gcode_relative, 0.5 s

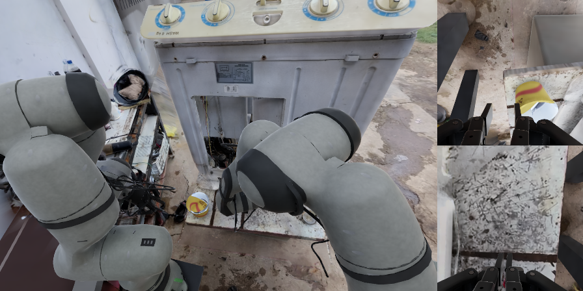R 376 49 54, 0 0 -100, -100 -9 0, 7. L 262 414 155, 11 -49 -86, 99 3 11, 32. Camera -71 -36 967, 65 25 -72, 24 -96 -12

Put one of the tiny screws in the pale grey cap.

T1 G91 G1 X-1.1 Y30.5 Z-4.9 A0.2 B0.2 C0.2 S21.0
T2 G91 G1 X0.0 Y0.0 Z0.0 A0.0 B0.0 C0.0 S32.4
